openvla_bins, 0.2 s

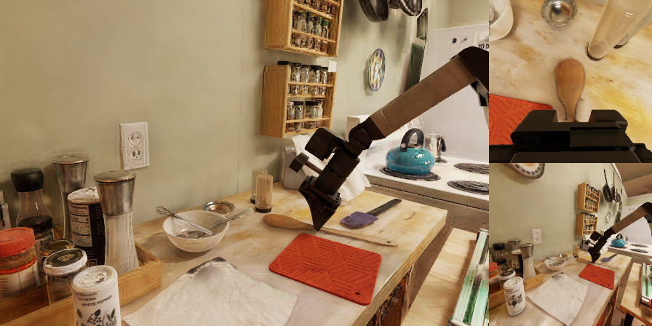R 189 157 743, -47 80 37, 38 -20 90, 16. Camera 336, 3 -97 -23

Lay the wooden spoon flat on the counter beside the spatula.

131 109 124 128 125 126 0
